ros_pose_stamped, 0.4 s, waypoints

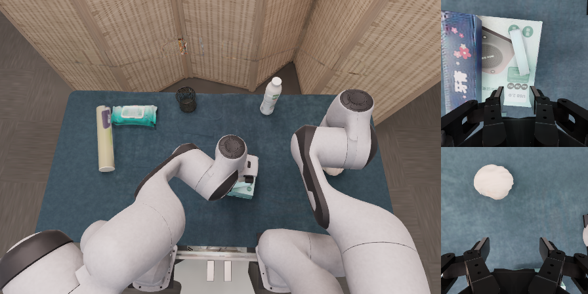R 316 -355 289, -2 -14 -99, -98 18 0, 66. L 250 -42 175, 0 -1 -100, -100 8 0, 34. Camera 28 -9 1103, 35 0 -94, 1 -100 1
right_pose: {position: {x: 0.3165, y: -0.3553, z: 0.2894}, orientation: {x: 0.639, y: -0.766, z: 0.045, w: 0.051}}
right_gripper: {position: 0.0655}
left_pose: {position: {x: 0.2502, y: -0.0421, z: 0.1747}, orientation: {x: 0.679, y: -0.734, z: 0.001, w: 0.003}}
left_gripper: {position: 0.0344}

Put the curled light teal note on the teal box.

right_pose: {position: {x: 0.3166, y: -0.3552, z: 0.2895}, orientation: {x: 0.639, y: -0.766, z: 0.045, w: 0.051}}
left_pose: {position: {x: 0.3170, y: 0.0867, z: 0.1194}, orientation: {x: 0.442, y: -0.897, z: -0.001, w: -0.002}}
left_gripper: {position: 0.0382}
